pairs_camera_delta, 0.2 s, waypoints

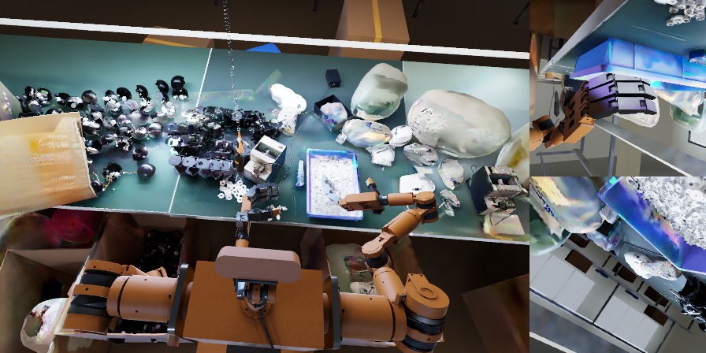R 428 16 1345, 29 -84 46, 91 39 14, 114, tips -130 -32 146, -227 -162 107, -205 -195 104, -175 -220 94. L 47 134 1237, 98 7 -20, 21 -11 97, 111, tips -132 43 140, -204 168 110, -179 197 109, -150 222 99. Camera 1269, 2 -52 -86

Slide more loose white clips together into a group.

R: position x=+3 y=+2 z=+2 rotation rx=-0.1 ry=-1.2 rz=+0.8 thumb thumb_x=+1 thumb_y=-1 thumb_z=+0 index index_x=+0 index_y=+0 index_z=-1 middle middle_x=+1 middle_y=+1 middle_z=+0 ring ring_x=+1 ring_y=+0 ring_z=+1 | L: position x=-2 y=+2 z=+2 rotation rx=-0.1 ry=-0.1 rz=+0.2 grip=-1 index index_x=+0 index_y=+0 index_z=+0 middle middle_x=+0 middle_y=+0 middle_z=-1 ring ring_x=+0 ring_y=+0 ring_z=+0
